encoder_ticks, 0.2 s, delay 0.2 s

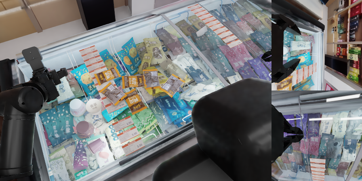R joints -126 -99 137 -60 8 -36 51, 331 -704 -4, 34 0 -94, 94 0 34, 0. L joints -53 52 -36 -92 93 55 43, 640 320 95, 74 0 -67, 0 -100 0, 94. Camera 55 204 757, 46 -23 -86, -45 -89 0
612,924,3612,1370,2143,1639,2626,0,1442,2637,1638,998,3109,2673,2535,94

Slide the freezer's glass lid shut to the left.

660,848,3517,1180,2157,1747,2695,0,1442,2637,1638,998,3109,2674,2535,94
